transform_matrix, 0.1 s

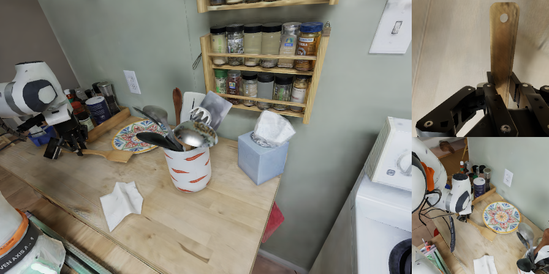R 318 224 58, -1 0 -100, 96 28 -1, 22. Camera 36 -538 530, 68 43 -59, 47 -88 -9
matrix: -0.280 0.960 -0.010 0.318 0.960 0.280 -0.003 0.224 0.000 -0.010 -1.000 0.058; gripper: 0.022

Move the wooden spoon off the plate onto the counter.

matrix: -0.199 0.980 0.002 0.317 0.980 0.199 -0.002 0.225 -0.002 0.002 -1.000 0.028; gripper: 0.000
